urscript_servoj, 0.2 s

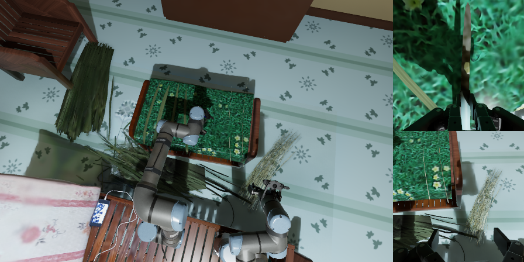R joints -72 -54 -112 -78 83 16, 372 -293 625, 46 1 -89, 1 -100 -1, 88. L joints -90 -111 -80 -79 90 19, 636 109 430, -1 -1 -100, -33 -94 1, 18. Camera 238 12 1696, 30 8 -95, 24 -97 0
servoj([-1.2501, -0.9368, -1.9466, -1.3674, 1.4406, 0.2834]) # right
rq_move(0) # right
servoj([-1.5677, -1.9344, -1.3974, -1.3862, 1.5696, 0.3387]) # left
rq_move(202) # left

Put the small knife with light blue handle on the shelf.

servoj([-1.5677, -1.9314, -1.3964, -1.3878, 1.5696, 0.3387]) # left
rq_move(254) # left
